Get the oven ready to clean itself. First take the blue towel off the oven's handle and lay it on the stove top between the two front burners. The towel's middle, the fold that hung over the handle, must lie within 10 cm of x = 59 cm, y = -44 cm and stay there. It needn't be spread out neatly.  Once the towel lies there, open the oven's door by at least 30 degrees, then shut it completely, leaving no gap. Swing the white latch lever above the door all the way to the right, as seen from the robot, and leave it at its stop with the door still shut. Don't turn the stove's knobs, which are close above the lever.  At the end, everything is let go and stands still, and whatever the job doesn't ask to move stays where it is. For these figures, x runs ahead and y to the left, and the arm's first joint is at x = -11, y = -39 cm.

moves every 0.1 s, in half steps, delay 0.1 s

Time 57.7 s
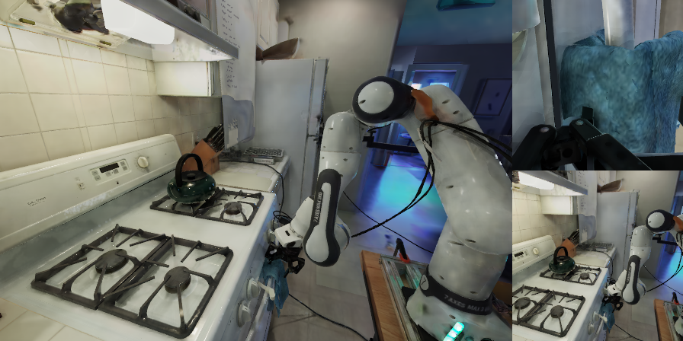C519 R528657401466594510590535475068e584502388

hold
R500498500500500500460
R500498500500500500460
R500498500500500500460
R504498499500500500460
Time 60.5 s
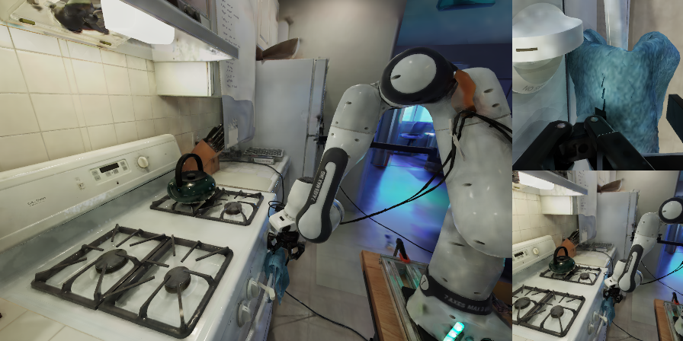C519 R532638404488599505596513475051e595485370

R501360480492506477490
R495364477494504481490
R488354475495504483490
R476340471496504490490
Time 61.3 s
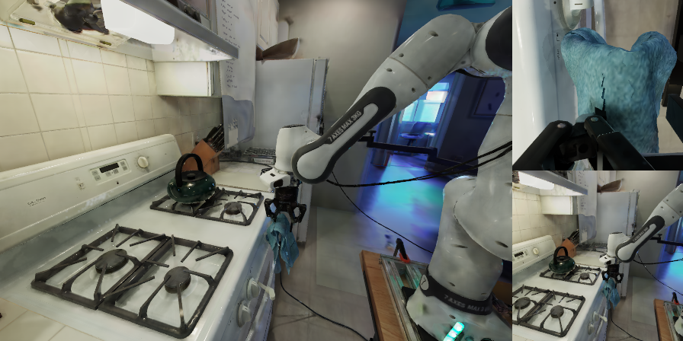C519 R529602398500600501597501474051e617473352

R393372479
R376388487
R365398489
R394432492497502494490
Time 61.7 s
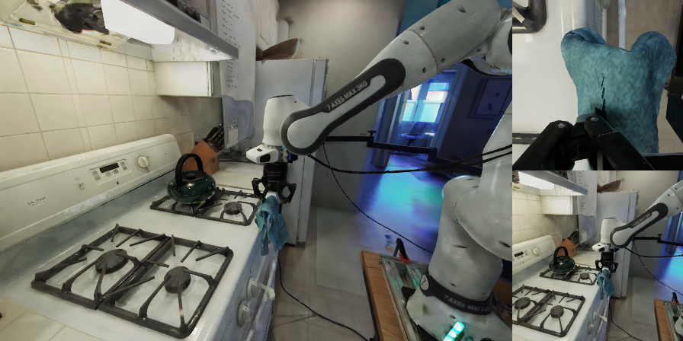C519 R516584396498600502597502474051e618473351

R425462493497502494490
R455484493497502494490
R473490492497504494490
R479486489
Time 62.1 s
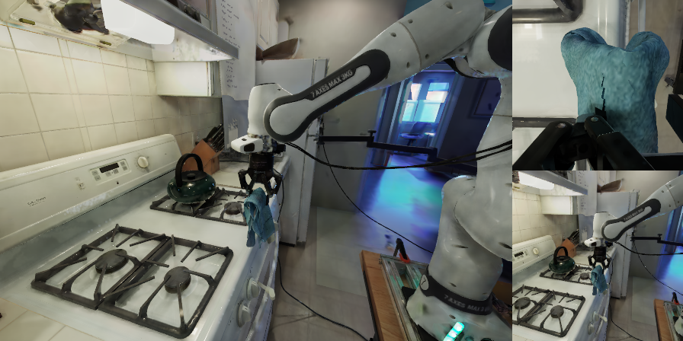C519 R509582397499600501597501474051e613474353

R481482488
R482482489
R486488491
R493496495
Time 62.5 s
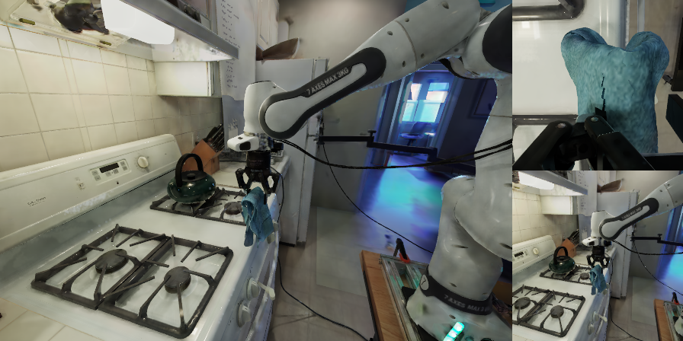C519 R506579395501600501596499473051e612474353

hold
hold
hold
hold
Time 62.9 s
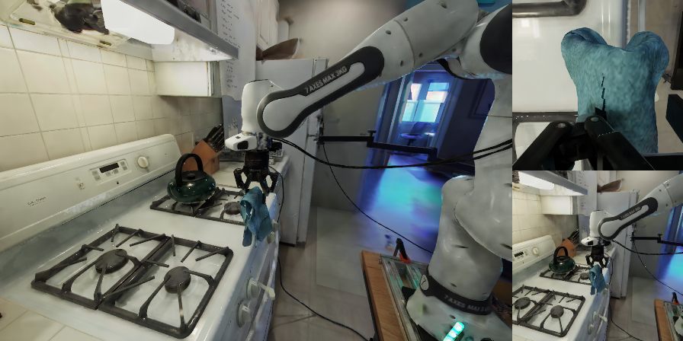C519 R506579395501600501596499472051e610475353

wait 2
R474508508
R446516512
R426524517
R409538519
R402546520
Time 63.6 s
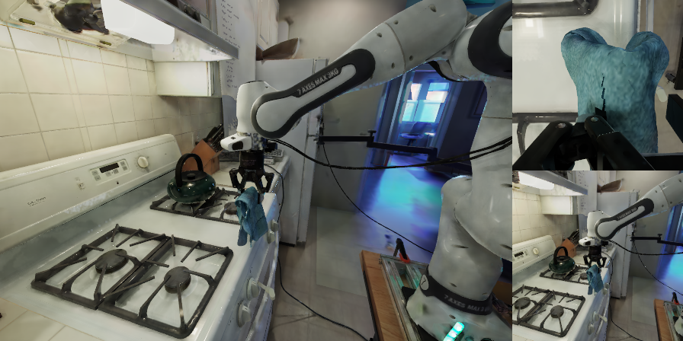C519 R500581397501600500596499472051e605477356

R402550520499498499490
R400554522500498497490
R400556522
R406554519499500496490
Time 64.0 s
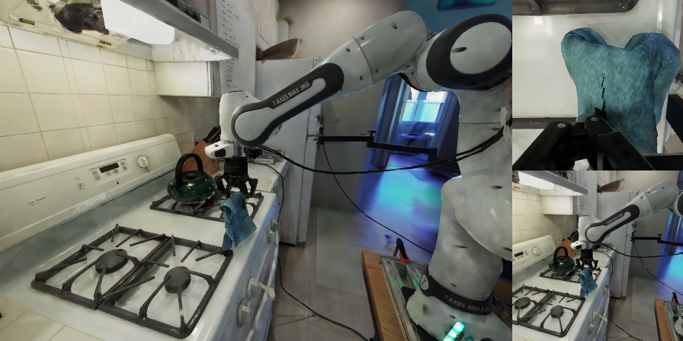C519 R486589400502600500596498473051e591484361

R410558518
R416562518499500493490
R424560518499500493490
R444548513499500493490
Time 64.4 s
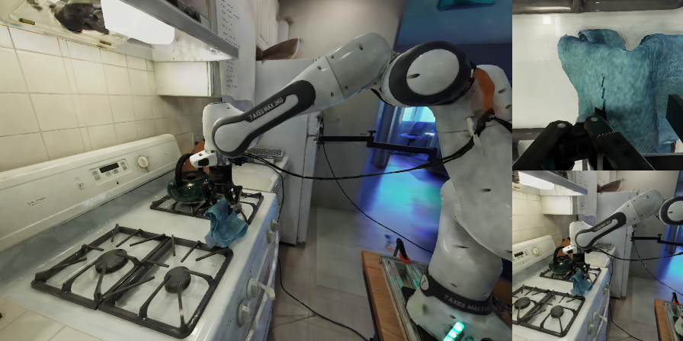C519 R475595402503600500596497473051e582491365

R459554511499500493490
R469556507499500493490
R469546507
R470536506
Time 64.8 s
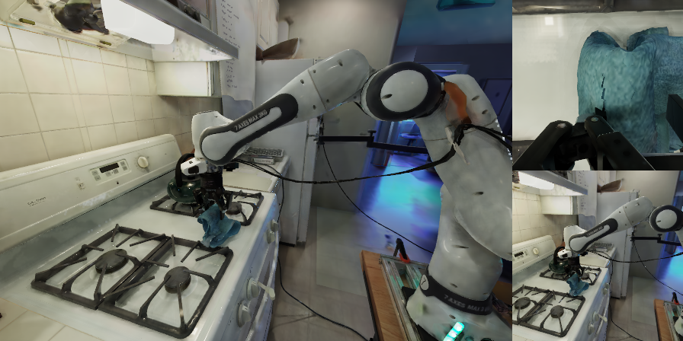C519 R471602404506600499596494473051e575497367

R476524506
R479516503500500497490
R483516502
R484518504
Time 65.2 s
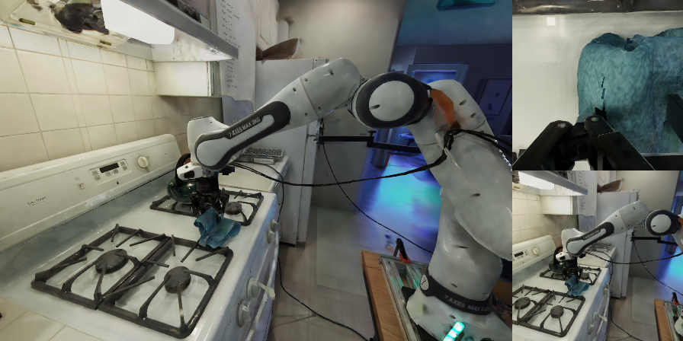C519 R468605404506600499596494473051e572501368

R484520504
R484522504
R486518502499500496490
R490514501
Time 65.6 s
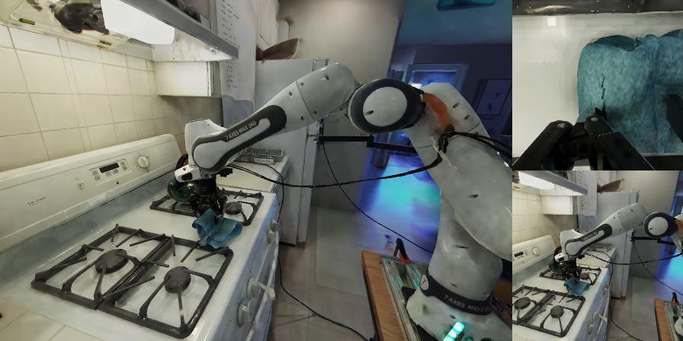C519 R466608405507600499596493473051e570504369

R492508500
R492504500
R494504500
R494504500
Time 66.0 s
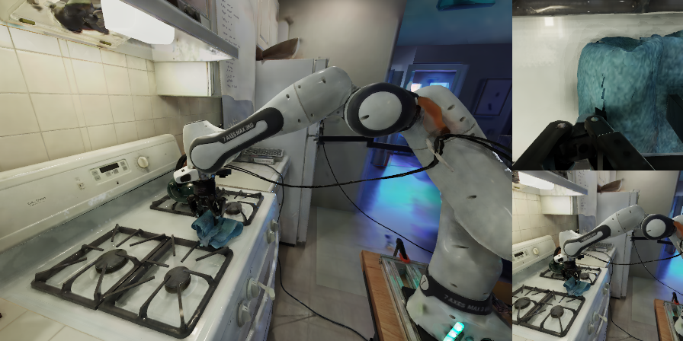C519 R466608405508600498596492473051e569505369

R496504498
R496504498
R497502500
R499502499
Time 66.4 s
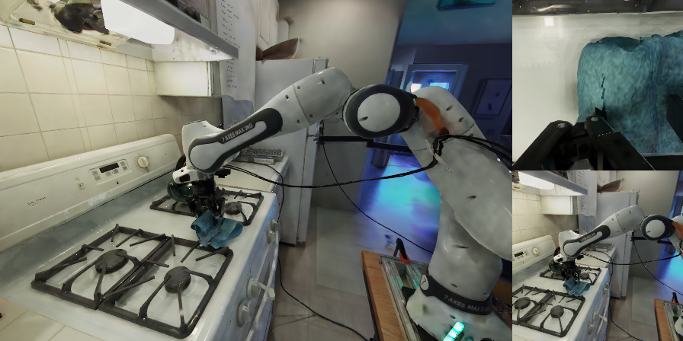C519 R465608405508600499596492473051e569506369

hold
hold
R500502500500500503527
R500502500500500503527
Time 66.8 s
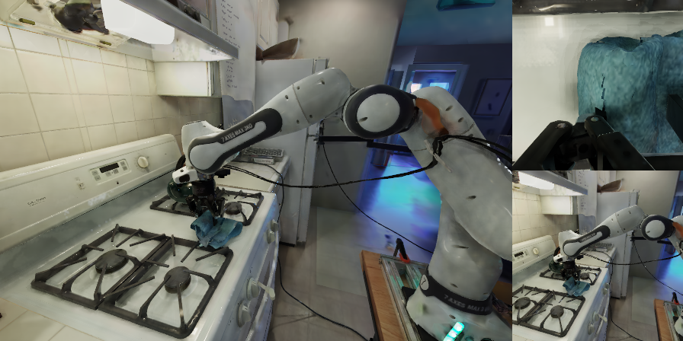C519 R465608405508600499596492473051e568506369

R500502500500500503527
R500502500500500503521
R500498500500500503513
hold
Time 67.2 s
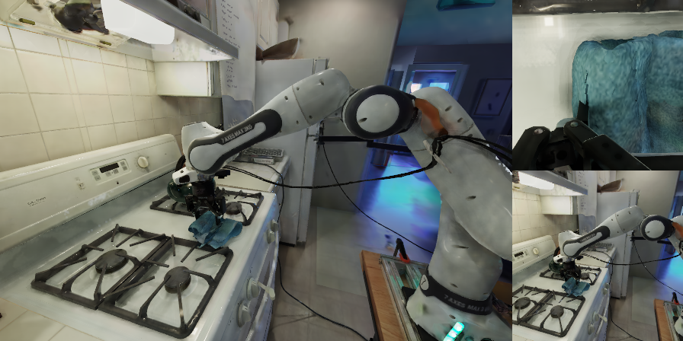C519 R465609405508600499596492473078e568506369

hold
R504498499
R504498499
R506496497
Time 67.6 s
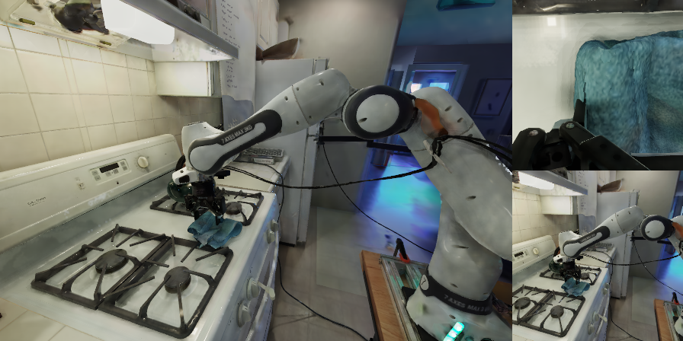C519 R465609405507600499596493473078e568506369

R504494499
R504494499
R504494499
R504496499
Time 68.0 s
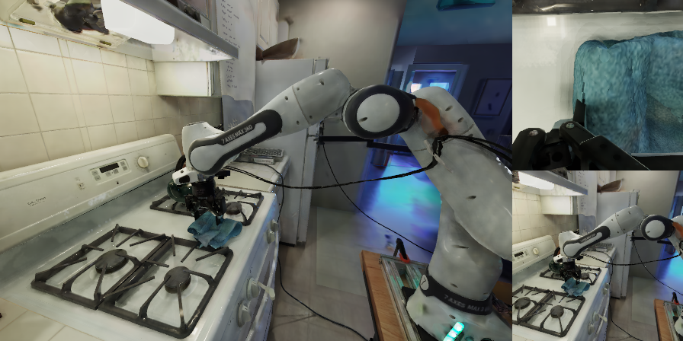C519 R465609405507600499596493473078e569506369

hold
R501478499
R500458500
R501428499
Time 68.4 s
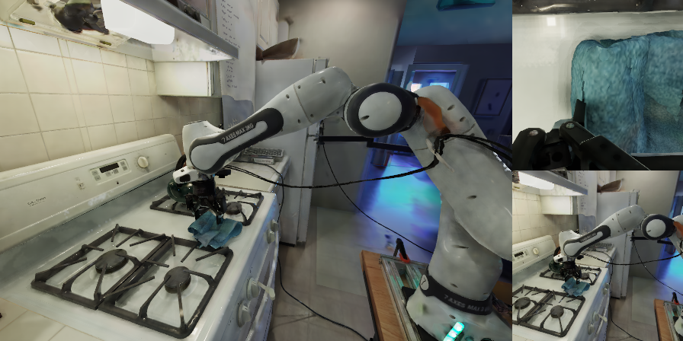C519 R465607405507600499596493473078e570504369

R507404496500500500500
R520384492500500506500
R529374490502500511500
R532408490501500507500
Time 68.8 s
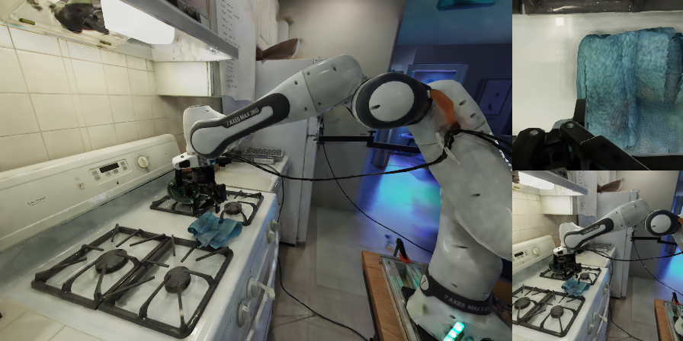C519 R465592405502600501596498473078e574499367

R529448490
R519484491
R510508493
R504514496
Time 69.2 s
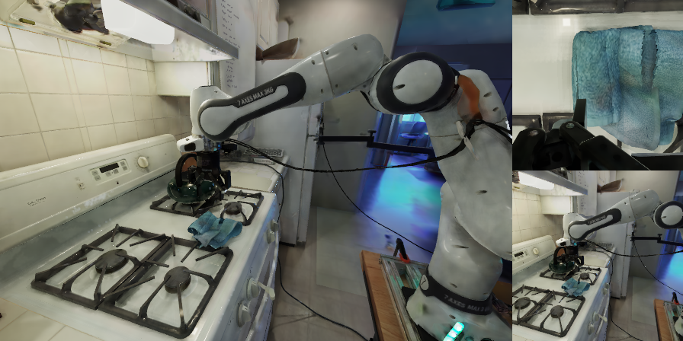C519 R468584404500600502596500473078e579493365

R499510499
R494504500
R493500501
R493500501
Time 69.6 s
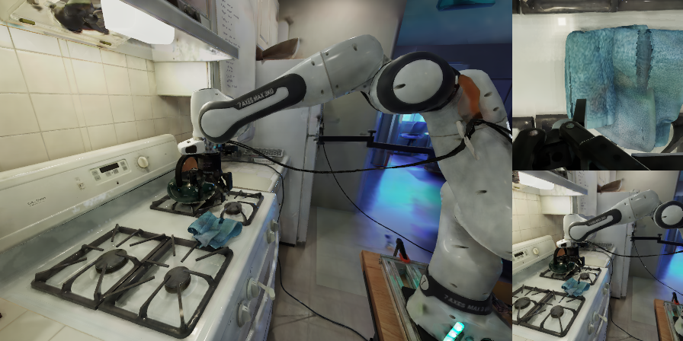C519 R469585404501600501596499473078e579493365

R493500501
R493500501
R493500501
R493500501
R494500503
R496500501
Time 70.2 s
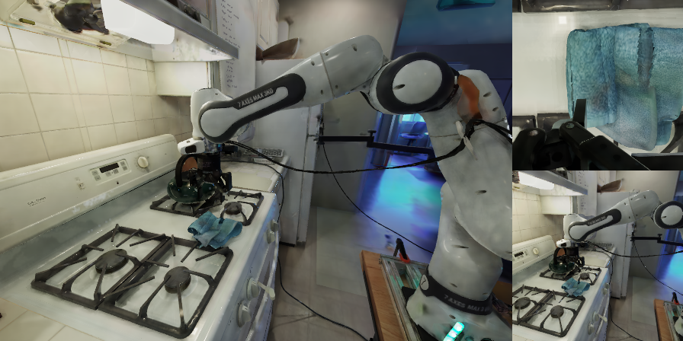C519 R468585404501600501596499472078e579493365

hold
hold
hold
hold
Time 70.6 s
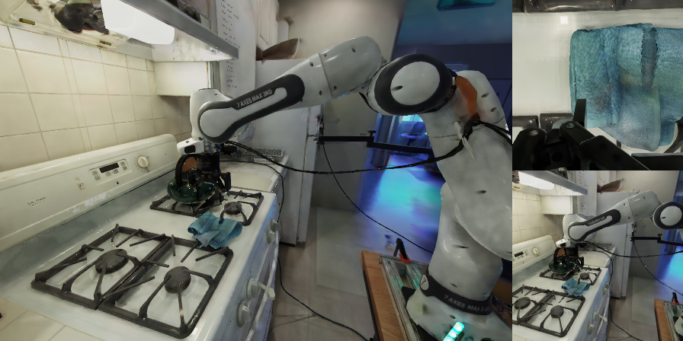C519 R468585404501600501596500473078e579493366

hold
R533504494500500500465
R561508490500500500465
R591512484500500500468
R584506485500500500477
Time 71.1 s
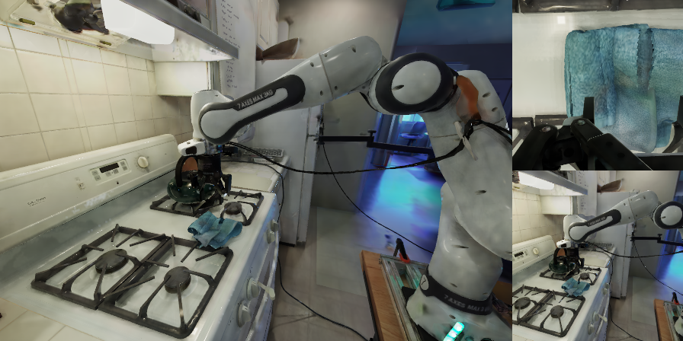C519 R473588404502600500596498473053e582491365

R597502481500500503486
R604502477501500504495
R616506475
R600504478
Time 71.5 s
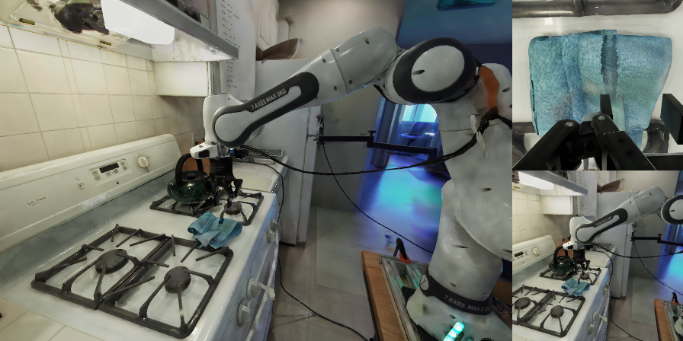C519 R482589402503600500596497473043e588486363

R604504477
R607504477
R614508476
R597504478
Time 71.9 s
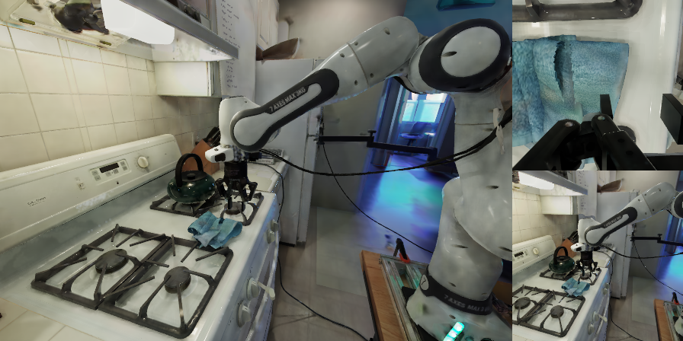C519 R496590400503600500596497473043e597480360

R598510480
R603514478503500506500
R610520477503500506500
R593516482503500506500
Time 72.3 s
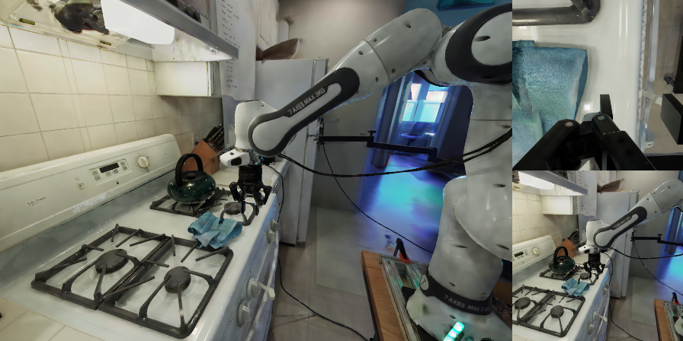C519 R505593398503600500596497473043e604477357

R584532485503500509500
R577548489504500513500
R578566490504500513500
R567554493504500510500
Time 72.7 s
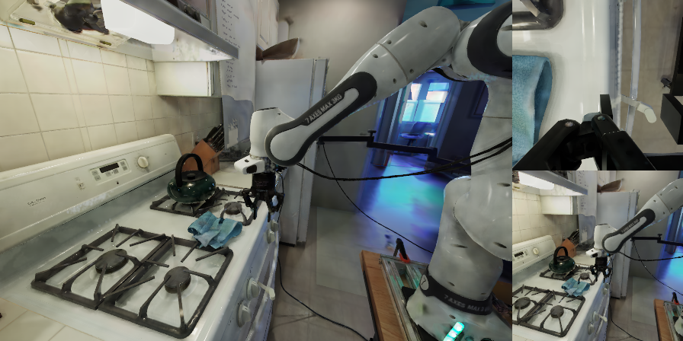C519 R514599396500600500596500473043e609475355

R565556491504500510500
R563558494505500512500
R567566493505500514500
R560552494505500512500
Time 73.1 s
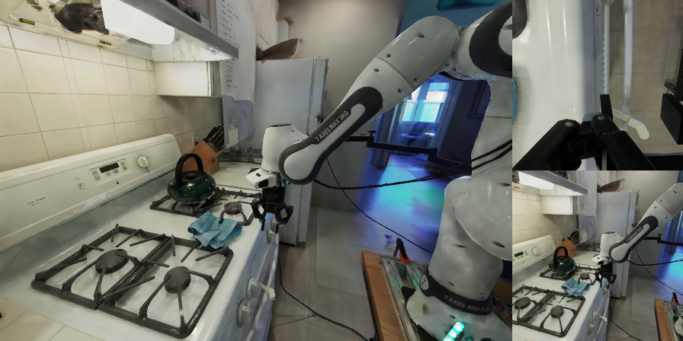C519 R521609395497600501596504473043e610475355

R554560496505500514500
R544566500505500517500
R542582502506500519500
R538568503505500514500
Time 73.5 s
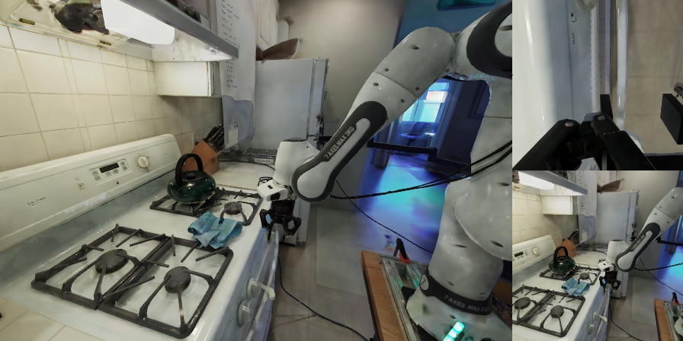C519 R526618395489599503596511473043e608476356

R525576507506500516500
R511580509508500520500
R502588511509500524500
R501598510509500524500
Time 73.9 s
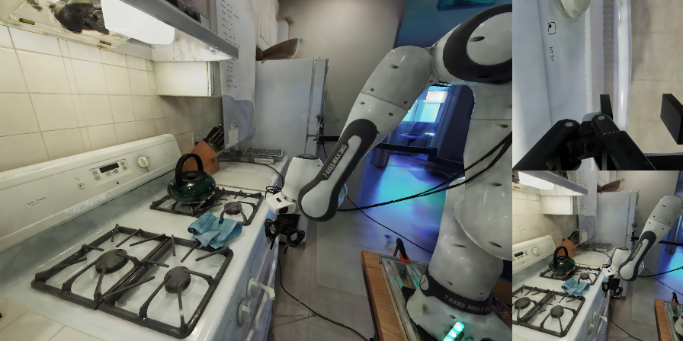C519 R527629396480598505594521473043e601479362

R501602510509500522500
R503578509506500516500
R501570507505500512500
R493558504504500510500
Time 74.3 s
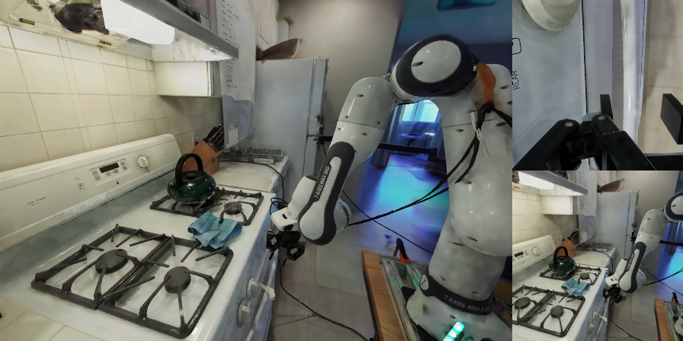C519 R528643397472596508592529473043e592487374

R489540502504498507500
R487536501503498506500
R489532502503496506500
R491528503504496504500
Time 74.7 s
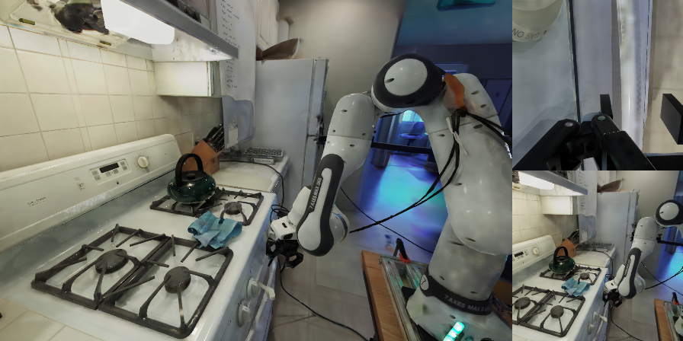C519 R526649397470595509591531472043e587494380

R496520504504496504500
R497518503504496504500
R498516504504496504500
R498516504503496503500
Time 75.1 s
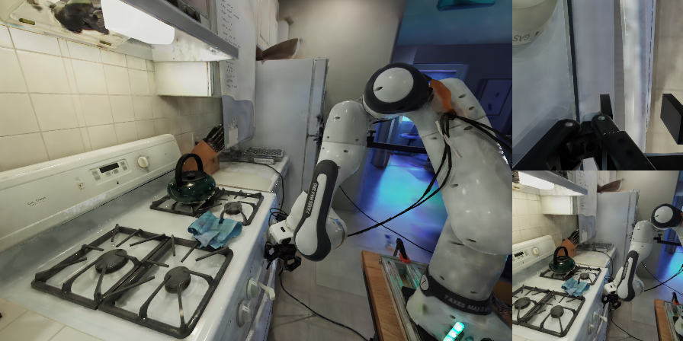C519 R525653397469595509591532472043e585497383

R501518504
R500518506504496502500
R500514506506496503500
R498508507506496503500
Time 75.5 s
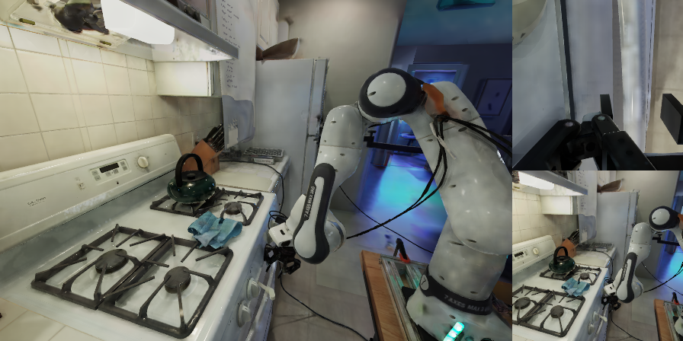C519 R525655397469595508591532472043e583500385

R497502506506496503500
R497498506506496503500
R497496506506496503500
R497496506506496503500
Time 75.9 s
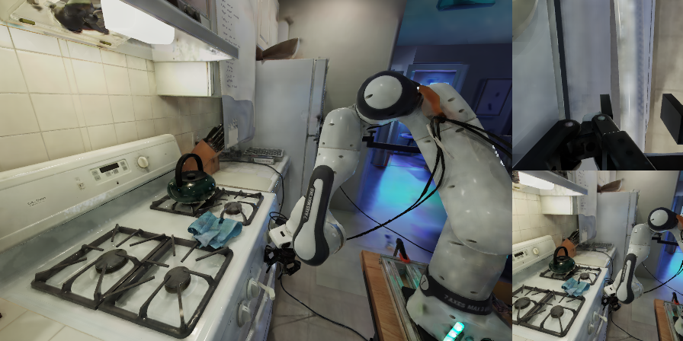C519 R525656397469595508591532473043e583500386

R497496506506498503500
R497494506
R497494506
R497494506
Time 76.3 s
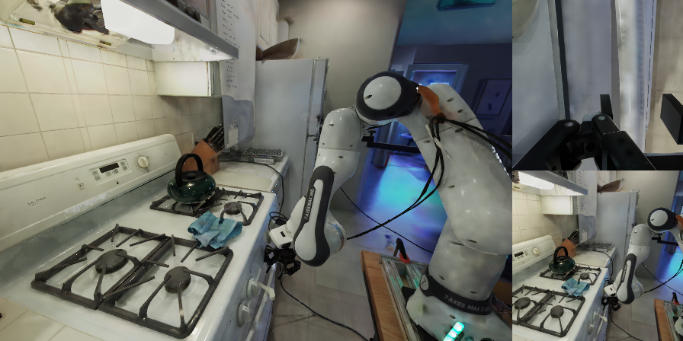C519 R525656397469595509591532473043e583501386

R497494506
R497494503
R497494503
R497494503
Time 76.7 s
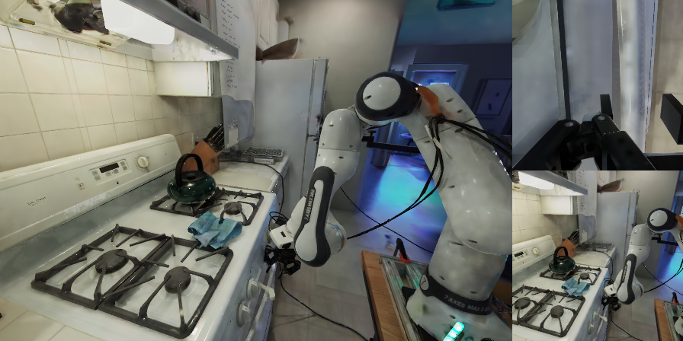C519 R525656398469594509591533474043e583501386

R497494500
R497494500
R497494500
R497496500
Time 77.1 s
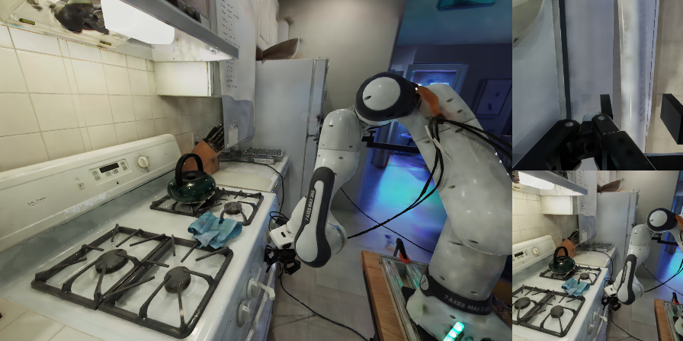C519 R525656398468594510591533475043e582501385

R499496499499500501460
R497496497499502501460
R499496499499502501460
R506500495497502500468
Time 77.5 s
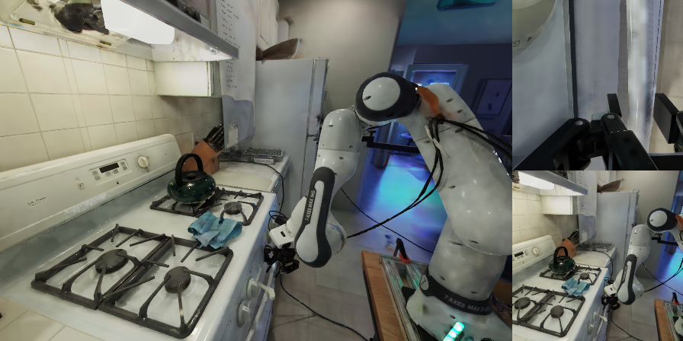C519 R524655398467594511591534475023e582501385

R504500496497502500477
R502500496497502500478
R502500496497502500478
R502500496497502500478
R502500496
R502500496
R502500496
R502500496
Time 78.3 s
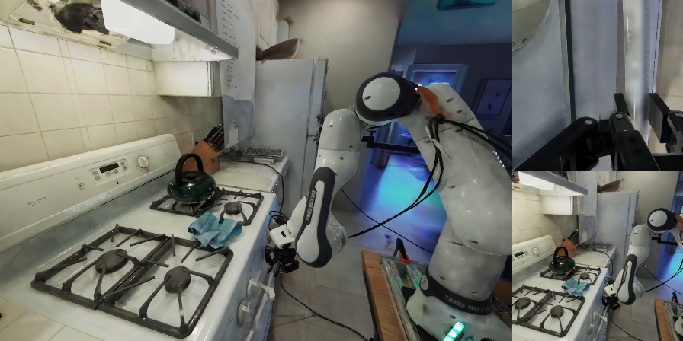C519 R524655398467594510590534475022e582501386

R502500496
R502500496
R502500496
R502500496
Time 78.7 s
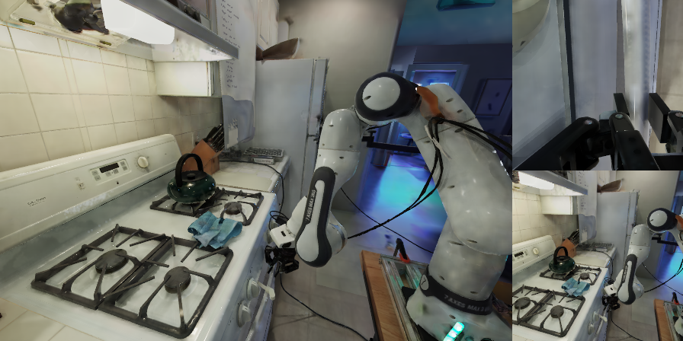C519 R524655398467594510590534474022e583501386

R513502493500498497490
R523506490499498496490
R534510487499498493490
R543514485497498491490
R554516482498498489490
R565520478496498487490
R577522475496498484490
R590524471495498483490
R606528467495498480490
R620530462494498479490
R639534459494498476490
R636534458494498476490
R646538455494498473490
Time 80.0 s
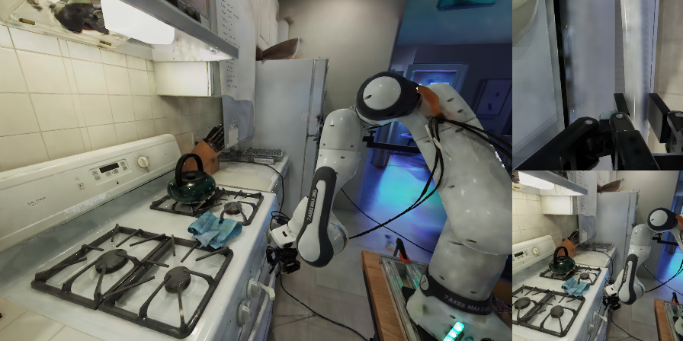C519 R527656398468594510590533473021e583500386

R635536460494496476490
R645542456494496473490
R635540460492496474490e497496491
R646544455493496471490
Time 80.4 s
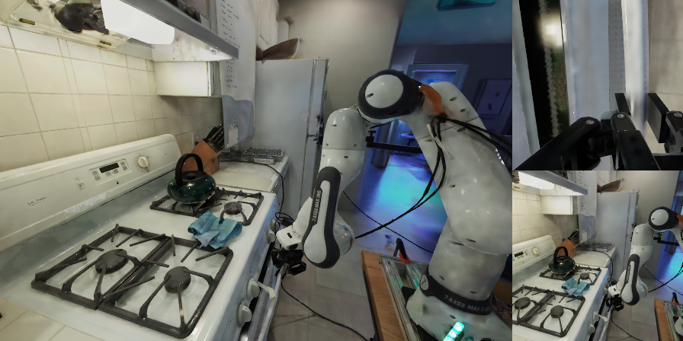C519 R533656396471595509591530473019e584499385

R636544458492496474490
R650550453493498471490
R638548457494496473490
R650552453493496469490
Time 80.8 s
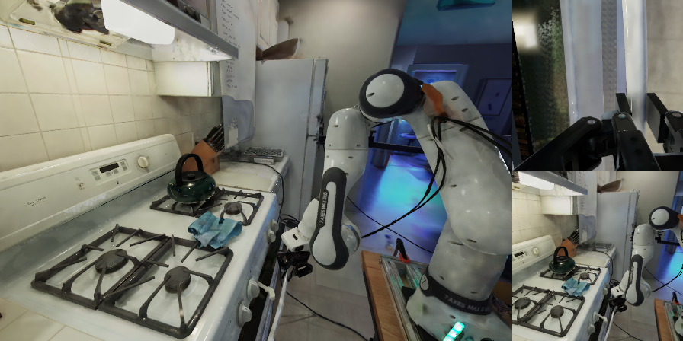C519 R539658394474596508592527472018e585499385

R636550458493496471490
R647556456491496470490
R635552460493496471490
R645558456491496470490
